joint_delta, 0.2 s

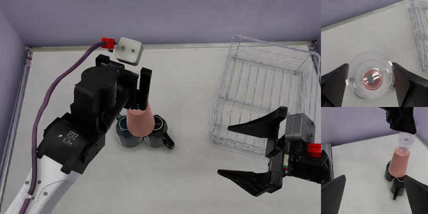R joints 23 51 61 -10 -48 0, 197 -80 405, 31 95 0, 95 -31 0, 88. L joints -29 82 88 -28 -8 -2, 388 110 361, 87 -34 -36, -37 -93 0, 63. Camera 34 55 929, 44 -1 -90, -3 -100 -1

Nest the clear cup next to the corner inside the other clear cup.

R500500500500500500501 L496492478523492495459
